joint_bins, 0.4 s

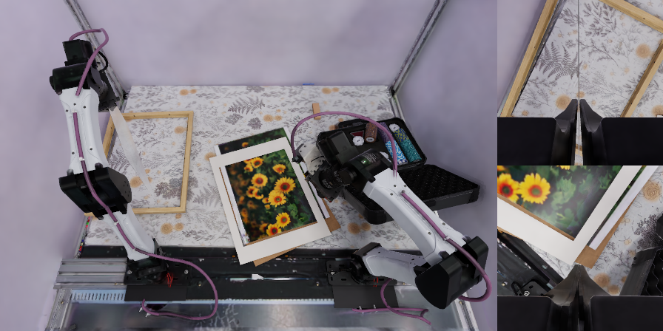R joints 29 67 62 -63 -9 -19, 190 -177 166, 27 32 -91, 77 -64 0, 0. L joints 15 108 126 -71 -8 -9, 415 438 292, 55 29 -78, 46 -89 -1, 3. Camera -176 8 954, 50 2 -86, 1 -100 -2

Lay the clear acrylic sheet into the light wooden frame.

128 128 128 128 128 128 0 128 123 112 137 127 127 53
